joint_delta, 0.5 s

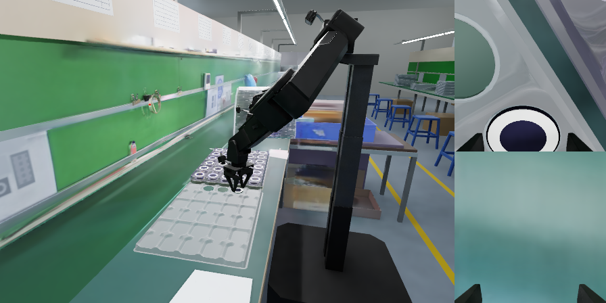R joints -35 48 70 -104 -64 -42 56, 386 -245 125, 26 5 -96, 18 -98 -1, 57. L joints 36 -55 -83 86 63 9 -51, 315 338 30, 1 1 -100, -51 -86 -1, 48. Camera 113 1248 472, 25 -92 -31, -97 -26 0

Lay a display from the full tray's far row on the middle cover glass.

R500500500500500500500499 L529489516547512518446501
